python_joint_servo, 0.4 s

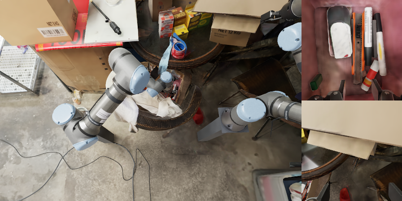R joints -72 -53 -112 -78 81 16, 371 -544 755, 46 -1 -89, -1 -100 1, 87. L joints -141 -151 -98 -15 87 -31, 288 -107 94, 1 -12 -99, -34 -93 11, 43. Camera -247 24 1377, 35 1 -94, -2 -100 -2
right.servo_j([-1.254, -0.933, -1.956, -1.369, 1.411, 0.280])
right.gripper.move(0.087)
left.servo_j([-2.453, -2.631, -1.718, -0.267, 1.510, -0.542])
left.gripper.move(0.043)

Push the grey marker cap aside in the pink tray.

left.servo_j([-2.452, -2.668, -1.695, -0.252, 1.509, -0.542])
